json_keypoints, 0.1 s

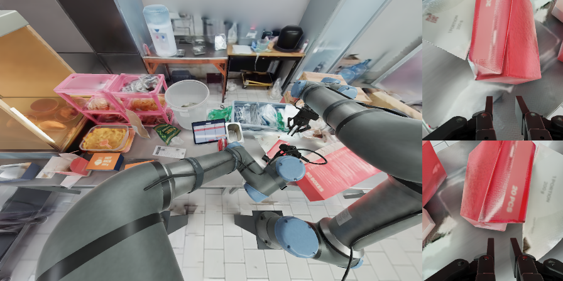R 499 -504 149, -40 27 -88, 56 83 0, 18. L 296 -335 149, 36 -31 -88, -66 -75 0, 26. Camera 76 1 768, 52 0 -86, 0 -100 0
{"right": {"points": [546.5, -536.7, 254.4, 487.8, -520.2, 149.3, 509.4, -488.5, 149.2]}, "left": {"points": [253.0, -297.3, 254.3, 280.5, -352.4, 148.7, 311.0, -317.7, 148.7]}}

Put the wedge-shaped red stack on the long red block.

{"right": {"points": [547.0, -536.4, 254.6, 488.2, -520.2, 149.4, 510.1, -488.1, 149.3]}, "left": {"points": [254.1, -298.1, 252.5, 281.6, -353.2, 147.0, 311.9, -318.9, 146.9]}}
